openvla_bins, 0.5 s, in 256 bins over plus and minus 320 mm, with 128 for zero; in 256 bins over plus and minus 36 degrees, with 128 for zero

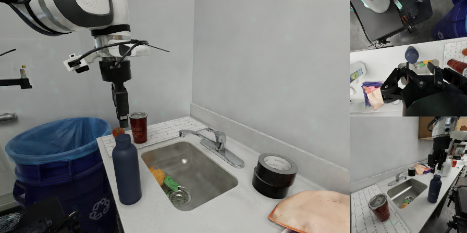R -149 13 485, 1 94 34, -38 -31 87, 65. Camera 447, -1 -93 -36

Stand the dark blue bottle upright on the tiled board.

128 129 128 127 128 129 190
